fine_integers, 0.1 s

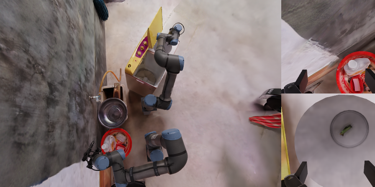R -266 -964 851, 26 -16 -95, -80 51 -31, 88. L 516 178 1111, 51 -1 -86, -48 -83 -27, 88. Camera 116 -1 2259, -2 -25 -97, -100 10 0
-26619,-96435,85108,-14209,25959,-4062,8760,51634,17805,111109,-27805,8395,-7596,8758

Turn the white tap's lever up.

-26625,-96454,85110,-14208,25959,-4060,8750,54061,6386,105858,-25859,11488,-8058,8760
